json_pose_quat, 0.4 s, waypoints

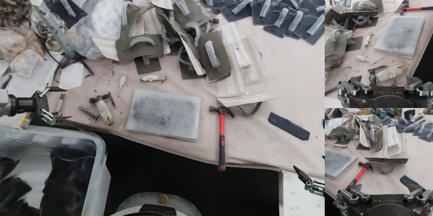R 299 -427 220, 75 35 -56, 42 -91 -1, 101. L 411 382 165, 44 -60 -67, -89 -38 -25, 101. Camera 119 -5 870, 41 6 -91, 14 -99 0
{"right": {"position": [0.299, -0.427, 0.220], "rotation": [0.106, -0.864, -0.186, -0.455], "gripper": 0.101}, "left": {"position": [0.411, 0.382, 0.165], "rotation": [0.118, 0.734, -0.545, 0.389], "gripper": 0.101}}

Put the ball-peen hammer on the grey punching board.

{"left": {"position": [0.449, 0.346, 0.107], "rotation": [0.134, 0.580, -0.759, 0.264]}}
